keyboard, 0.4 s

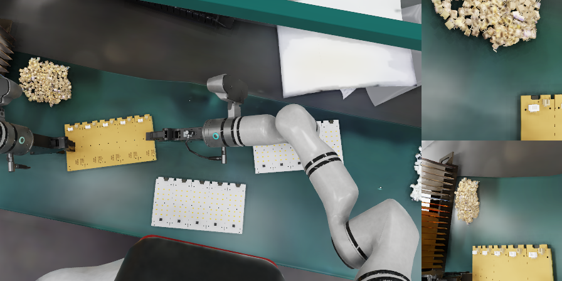R -116 805 145, -84 54 5, 54 84 8, 35. L -328 822 121, 23 97 3, 96 -23 14, 22. Camera 849, 0 99 17, 100 0 0

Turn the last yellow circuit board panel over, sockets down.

R> a1 f3 w2 L> a1 f5 w2 x22
